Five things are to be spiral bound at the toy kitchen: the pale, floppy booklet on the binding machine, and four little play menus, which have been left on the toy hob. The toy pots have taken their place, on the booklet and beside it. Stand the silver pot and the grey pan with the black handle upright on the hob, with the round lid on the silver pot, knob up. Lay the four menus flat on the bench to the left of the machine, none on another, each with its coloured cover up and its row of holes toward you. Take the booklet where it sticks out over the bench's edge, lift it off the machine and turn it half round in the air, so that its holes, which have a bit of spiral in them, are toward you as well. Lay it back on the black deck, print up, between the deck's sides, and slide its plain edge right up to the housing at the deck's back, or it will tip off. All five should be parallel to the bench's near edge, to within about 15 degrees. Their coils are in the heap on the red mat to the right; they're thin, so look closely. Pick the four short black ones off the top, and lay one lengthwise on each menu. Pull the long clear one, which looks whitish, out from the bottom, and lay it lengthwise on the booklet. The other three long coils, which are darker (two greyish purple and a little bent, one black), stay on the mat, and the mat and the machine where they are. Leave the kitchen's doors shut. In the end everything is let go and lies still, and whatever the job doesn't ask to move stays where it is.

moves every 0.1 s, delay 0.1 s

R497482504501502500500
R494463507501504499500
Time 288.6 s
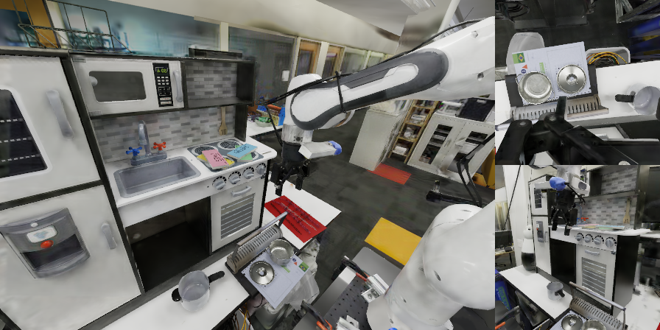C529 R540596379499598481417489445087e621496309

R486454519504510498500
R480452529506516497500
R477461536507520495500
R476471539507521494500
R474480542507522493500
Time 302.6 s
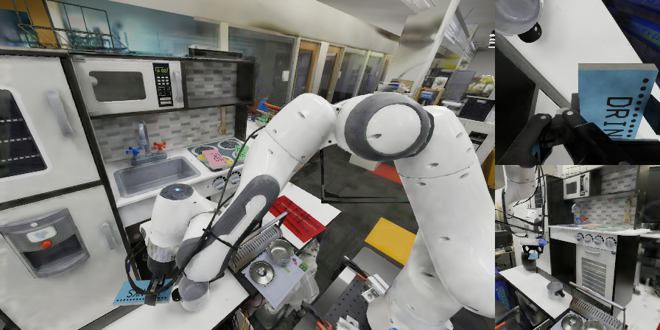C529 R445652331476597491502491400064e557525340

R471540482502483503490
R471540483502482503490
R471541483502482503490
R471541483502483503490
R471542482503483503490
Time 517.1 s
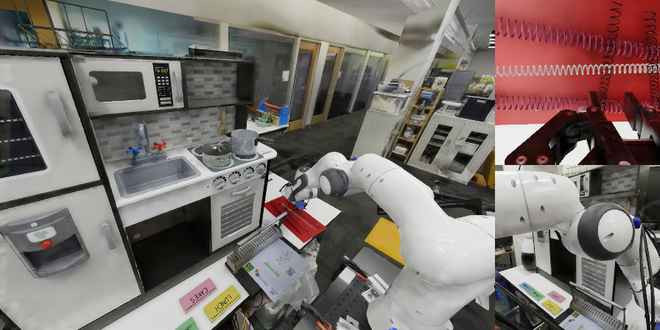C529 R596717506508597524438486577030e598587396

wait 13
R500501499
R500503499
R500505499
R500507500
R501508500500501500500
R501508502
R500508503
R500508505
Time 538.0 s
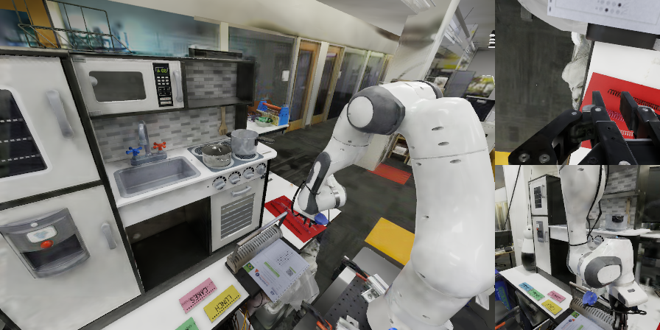C529 R588680434506599511424497565023e590521371

R503512557
R499517558501498501500
R495520558500497501500
R492523558500497501500
R491523559
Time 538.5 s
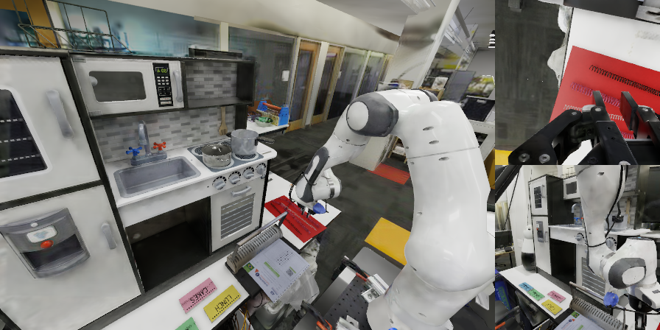C529 R589681451504599513422495562023e594527377

R491524559500497501500
R490524559500497501500
R489525559501497502500
R489525559501497502500
R489526558501497502500
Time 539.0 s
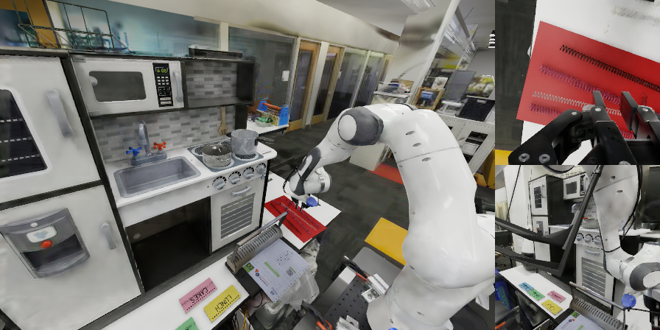C529 R585686469502599513420493560023e595537385

R488526558500498502500
R487527558500498502500
R487528558501497503500
R486530558501497503500
R487531556501497503500
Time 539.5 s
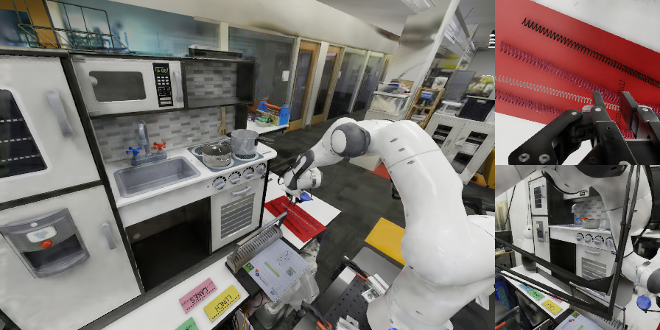C529 R581692486499599514418491557023e596551392

R487537554501497503500
R487541550502497503500
R488542546502497503500
R491536536502498503500
R495534524
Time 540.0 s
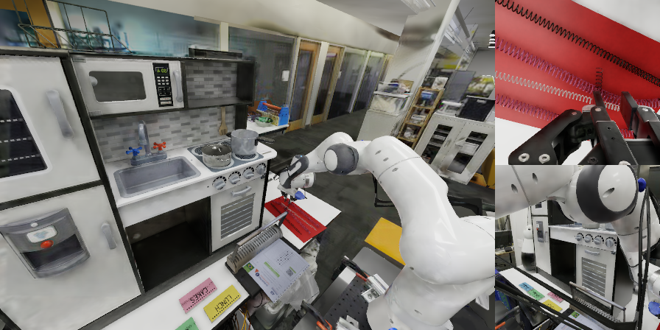C529 R577701500496599515417489554023e597569396

R498531514
R499529508
R499526505
R498522504
R498519504
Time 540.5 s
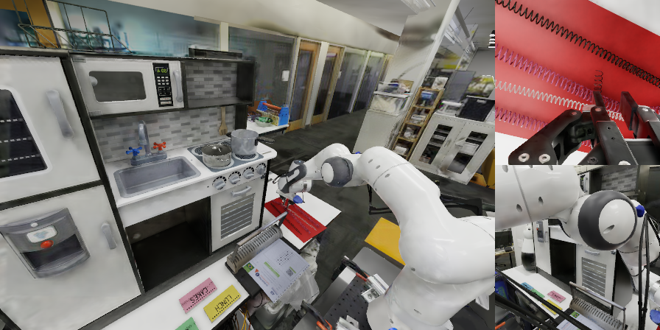C529 R577710502496599516417488554023e597580397

R499517504
R499516504
R499516503
R499516503
R499513504
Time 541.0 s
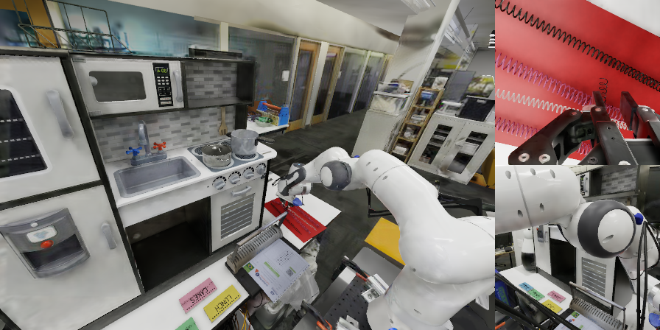C529 R577714502496599515416488554023e597584397

R499510505
R499508506
R499507506
R499507506
R499507506
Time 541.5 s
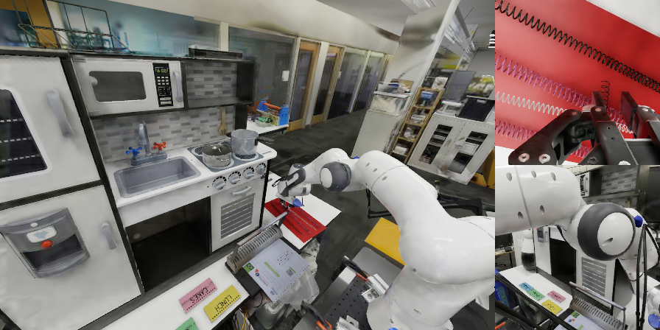C529 R577715501496599515416488554023e597585397

R499507505
R499506503
R498503502
R498500501
R498499501
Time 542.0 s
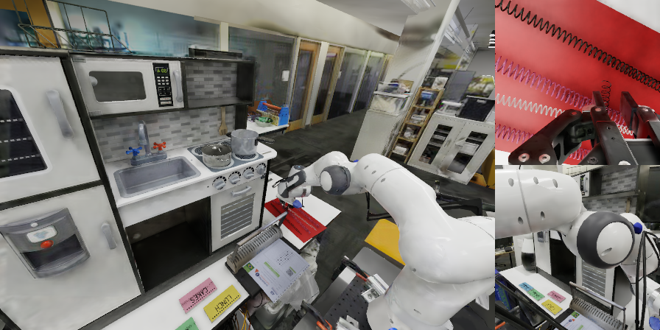C529 R577717502495599516416487553023e598588396

R499498500
hold
hold
hold
R500501499
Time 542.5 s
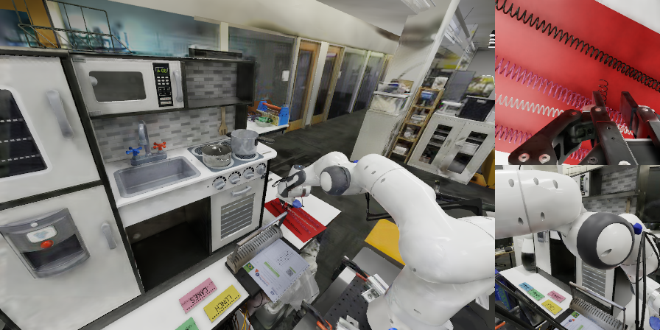C529 R577717503494598516417486553023e598588396

R501503499
R501505499
R501507499
R501507500
R501507501
R501507502
R501507502
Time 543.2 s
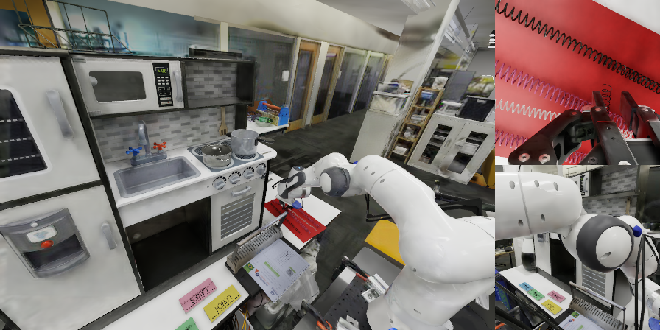C529 R577719502494599516417486553023e598590396

R501508502
R501508502
R502508503
R502507503
R502507503
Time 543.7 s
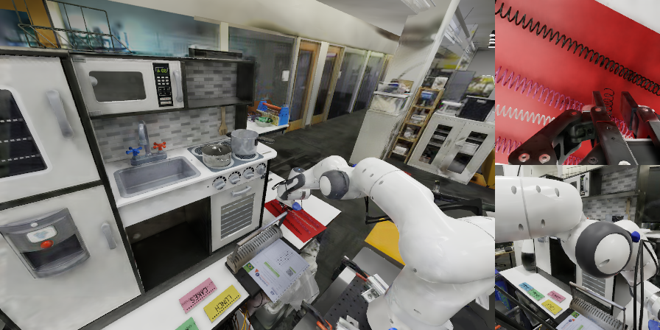C529 R577721502494598516417486553023e598592396

R502507502
R502506501
R502504501
R502502501
R502501500
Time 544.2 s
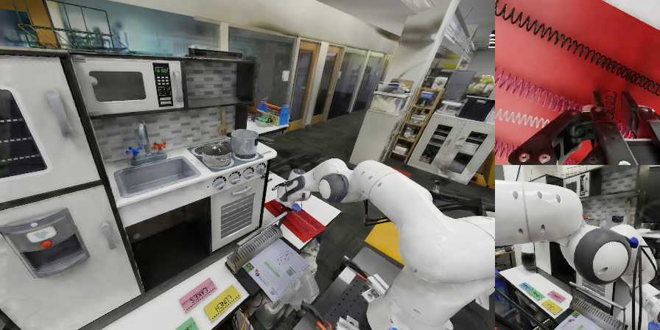C529 R577723503494598517417485553023e598596395

hold
R502501499
R502501499
hold
hold
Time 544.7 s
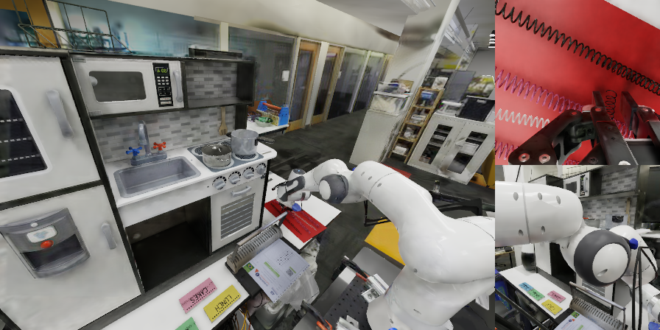C529 R577723503494598517417486553023e599596395

hold
hold
hold
hold
R500499500500500500476
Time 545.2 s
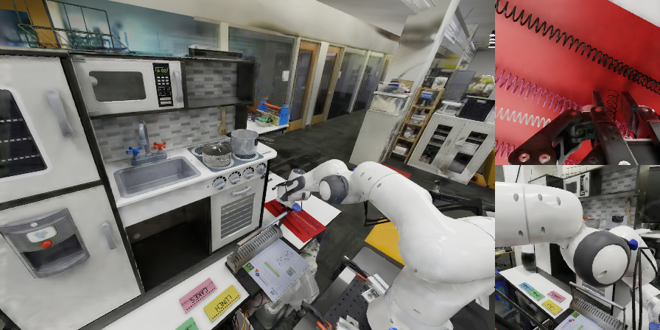C529 R577723503494598516417486553023e599597395

R500499500500500500476
R500499500500500500479
R500499500500500500488
R499499500500500500490
R499500500500500500490
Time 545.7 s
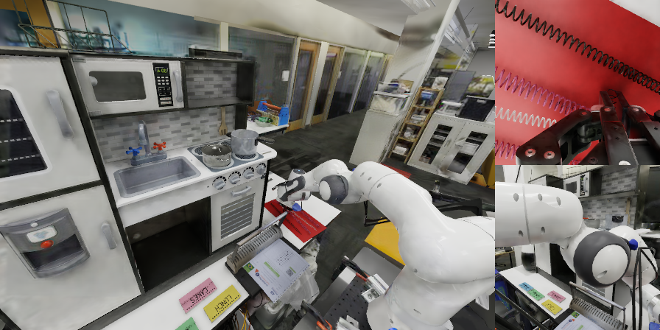C529 R577723503494598516417486553009e599595395

R499500500500500500490
hold
R500500499
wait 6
R501481496
R502462493499500500490
R506445477497501499490
R511434460496503498490
R515438444495503497490
R515458444494503497490
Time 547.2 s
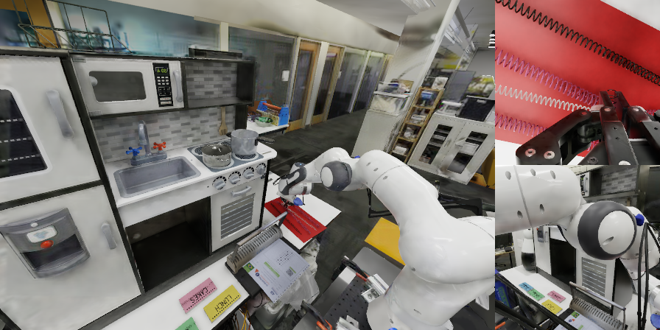C529 R578710503494598517417486554009e598582397

R519473430492504497490
R519479432494504497490
R517475437496504497490
R514469442497505497490
R512467443498505498490
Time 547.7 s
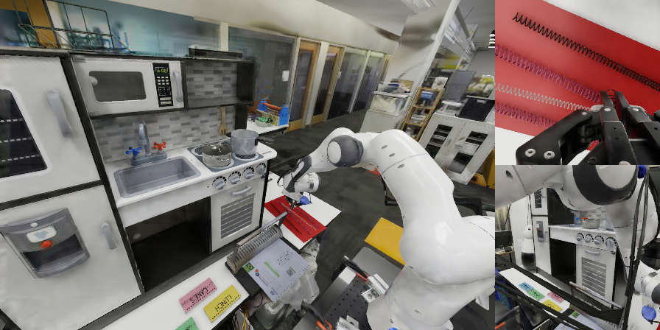C529 R583702487497599510418492557009e597560395

R511466444498505498490
R510467444498505498490
R510469445498505498490
R508470445499505498490
R507471446499505499490
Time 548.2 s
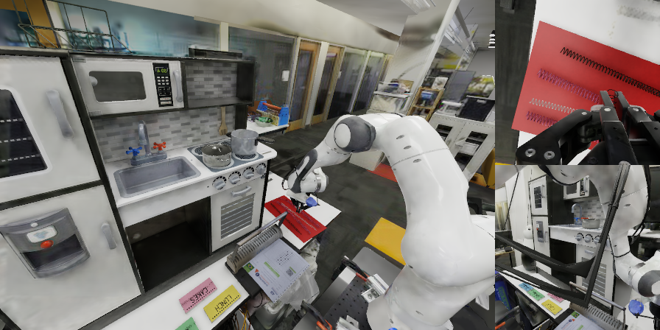C529 R588692468501600505420498560009e596542388

R504471445500505499490
R502472446500505499490
R501472446500505499490
R495474446500505499490
R490476447500505499490
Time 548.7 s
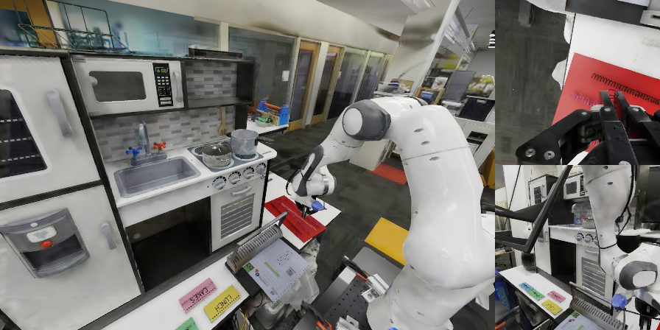C529 R589685450502600501423501563009e595530380

R487478448501504499490
R481481450501504499490
R476484452501504499490
R473486455501504499490
R470489458501503499490
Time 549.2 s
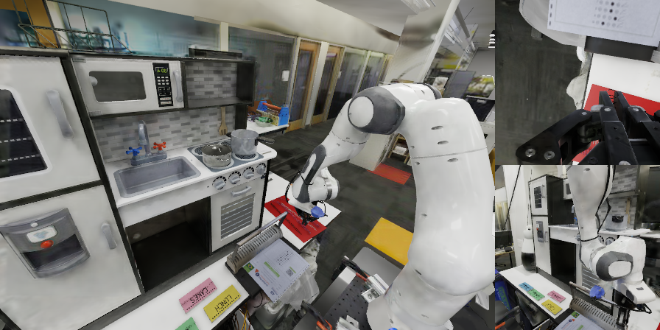C529 R584681432504600499425504566009e590521371

R468491460501503499490
R467492462502503499490
R466493463502503499490
R466494464502503499490
R466495464502503500490
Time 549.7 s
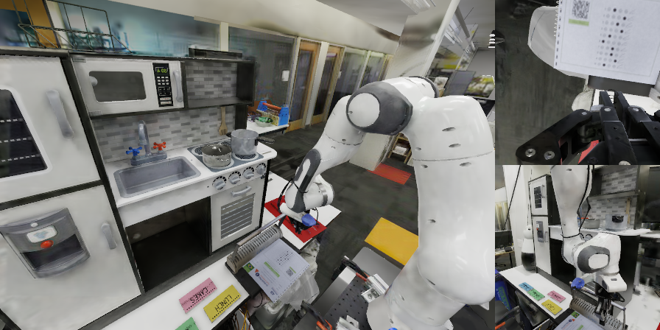C529 R571680418507600497426507567009e583518364

R465495465502503500490
R465496466502503500490
R464496466502503500490
R464497466503503500490
R464497466503503500490
